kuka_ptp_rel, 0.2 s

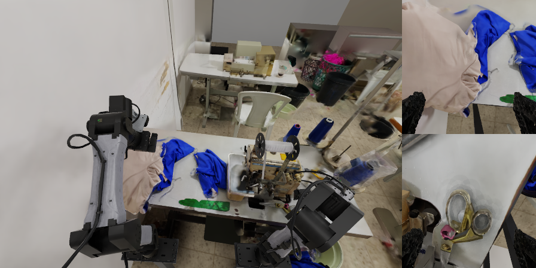R joints -53 88 52 -51 -7 29, 171 -411 55, 12 3 -99, -98 -13 -13, 94. L joints 12 76 100 -84 5 11, 276 265 324, 49 2 -87, -1 -100 -3, 94. Camera -127 30 817, 69 2 -72, 5 -100 2

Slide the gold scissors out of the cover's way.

R: PTP_REL {A1 -0.04, A2 -0.02, A3 0.05, A4 -0.04, A5 -0.01, A6 -0.04}
